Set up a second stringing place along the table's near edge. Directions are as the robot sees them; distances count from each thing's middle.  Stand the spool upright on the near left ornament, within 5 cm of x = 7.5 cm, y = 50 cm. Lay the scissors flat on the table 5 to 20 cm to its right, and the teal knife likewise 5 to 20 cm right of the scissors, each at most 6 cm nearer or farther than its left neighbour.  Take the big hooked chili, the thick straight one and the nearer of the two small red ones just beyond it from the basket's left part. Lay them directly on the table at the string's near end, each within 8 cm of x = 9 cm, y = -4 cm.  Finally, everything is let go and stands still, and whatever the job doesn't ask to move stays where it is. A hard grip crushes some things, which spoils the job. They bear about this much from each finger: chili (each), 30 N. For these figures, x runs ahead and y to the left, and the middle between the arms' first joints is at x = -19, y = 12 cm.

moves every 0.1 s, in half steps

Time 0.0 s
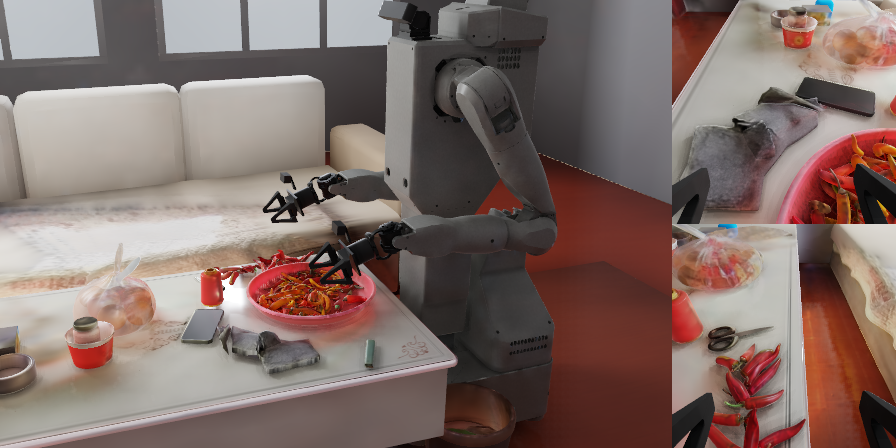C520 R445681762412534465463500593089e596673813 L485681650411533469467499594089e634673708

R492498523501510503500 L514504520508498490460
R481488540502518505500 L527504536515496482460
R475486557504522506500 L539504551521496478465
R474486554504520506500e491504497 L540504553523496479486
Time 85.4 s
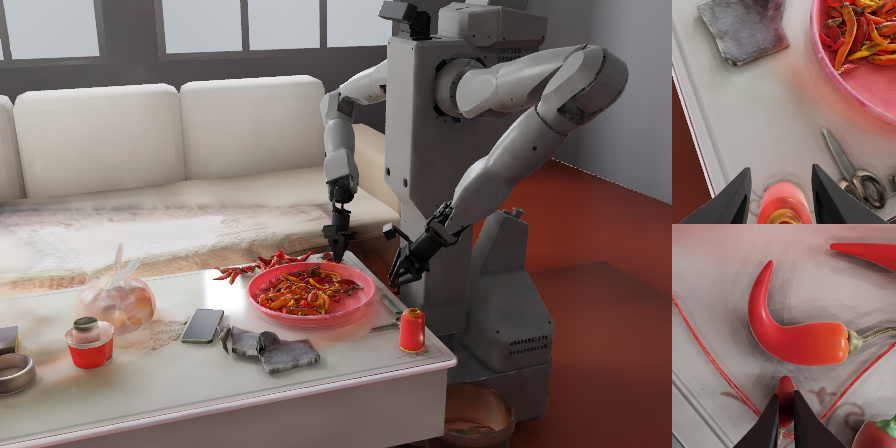C520 R499720760493593463406506534012e504622877 L532679632437577506508499600038e630555598

R500500500500502500516
R502500501500500500511
hold
hold
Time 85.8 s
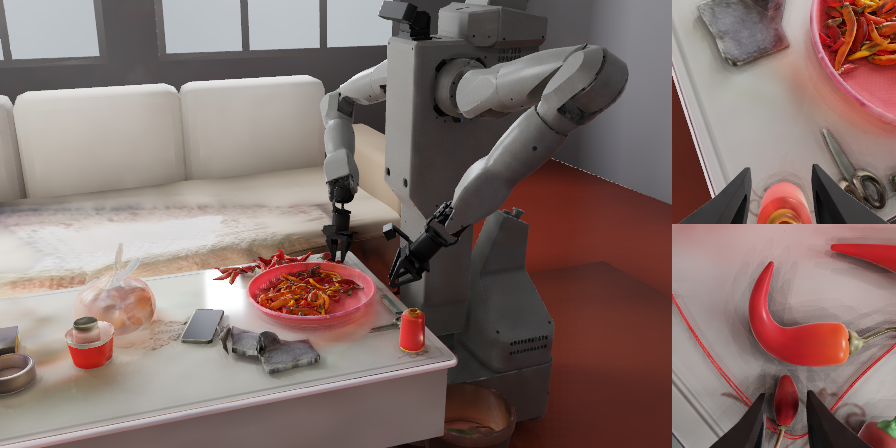C520 R499720760493593463406506534025e504621878 L532679632437577506508499600038e630555598

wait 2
R500486504
R501472509
R502456511
R498448518
R496444518
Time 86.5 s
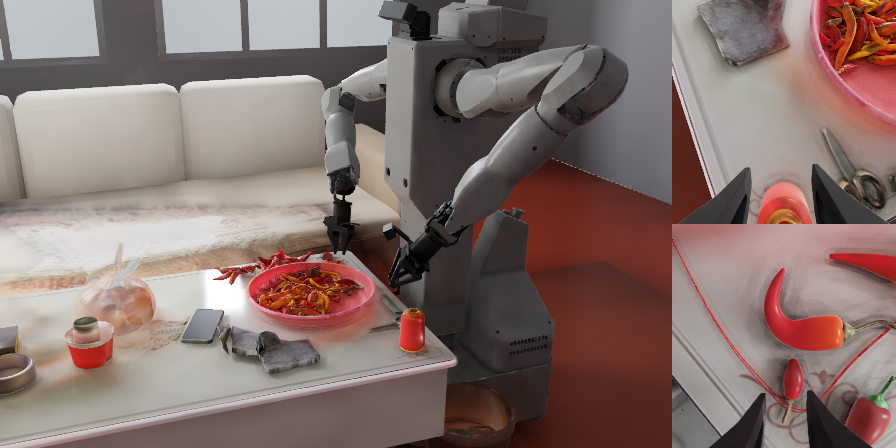C520 R501712761493592462406507534025e505617880 L532679632437577506508499600038e630555598

R498444516
R499444515
R500444513
R497466509
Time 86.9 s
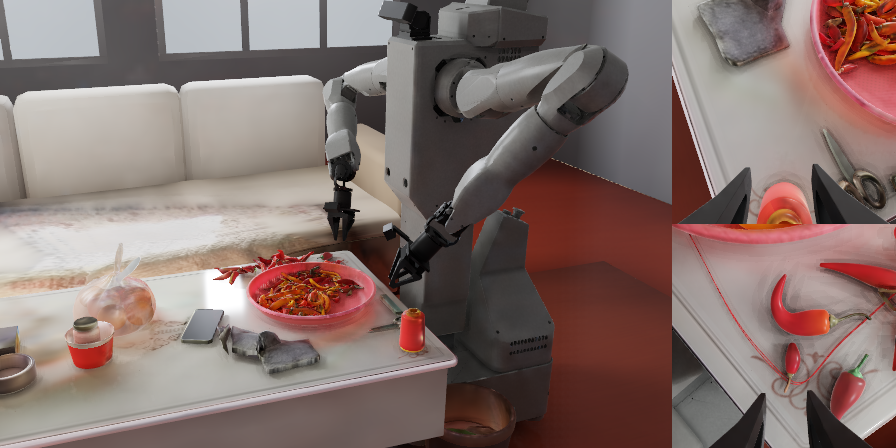C520 R501701763493592462406507534025e506611884 L532679632437577506508499600038e630555598

R495488507
R499500504
hold
hold
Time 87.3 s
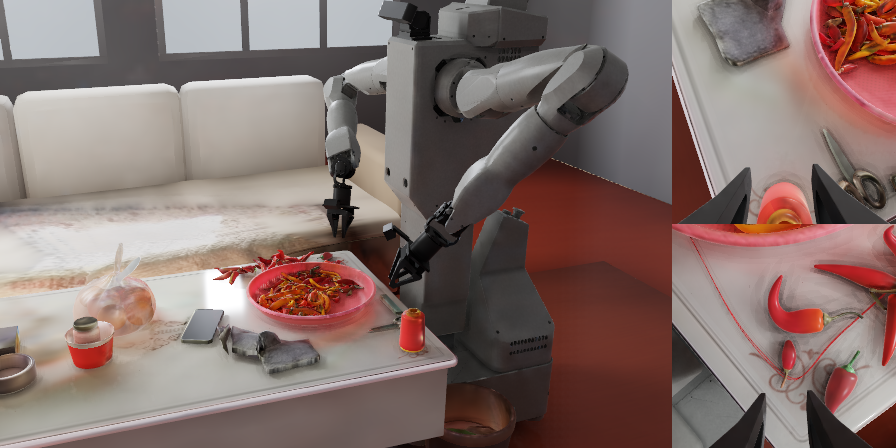C520 R500700764493592462406506534025e506609885 L532679632437577506508499600038e630555598

hold
hold
hold
hold
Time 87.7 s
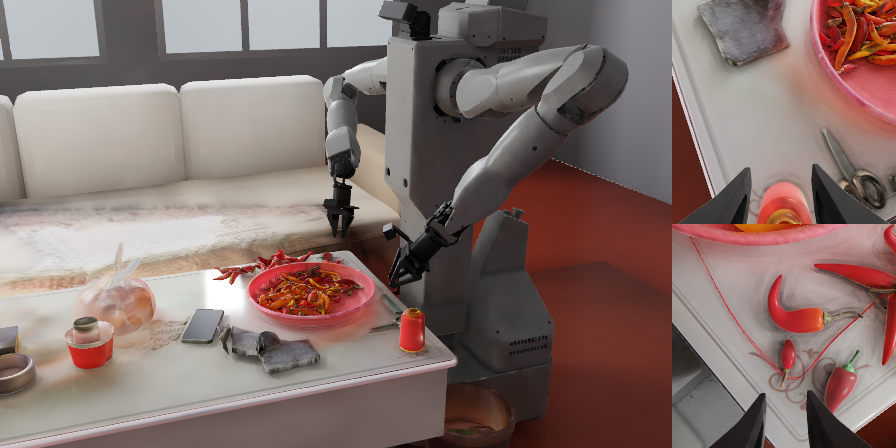C520 R500700764493592462406506534025e506609885 L532679632437577506508499600038e630555598

hold
hold
hold
hold
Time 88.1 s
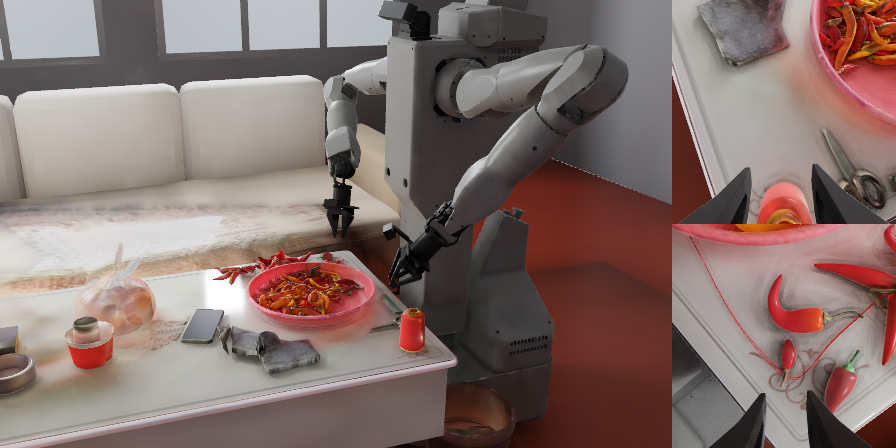C520 R500700764493592462406506534025e506609885 L532679632437577506508499600038e630555598

hold
hold
hold
hold
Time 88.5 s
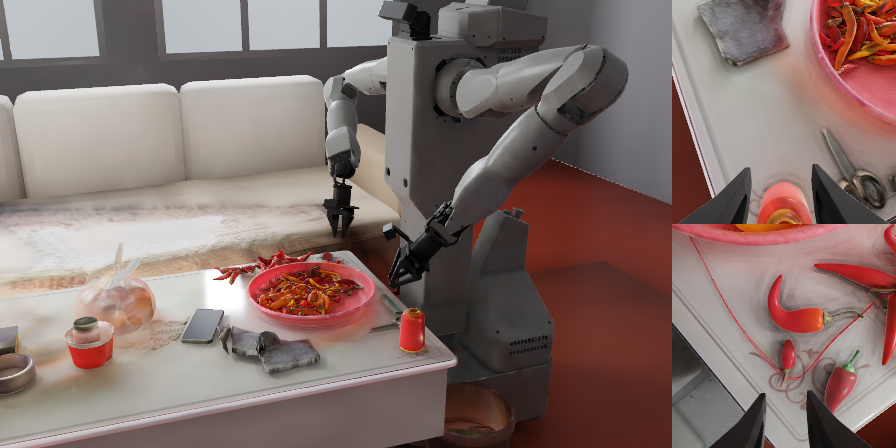C520 R500700764493592462406506534025e506609885 L532679632437577506508499600038e630555598

done
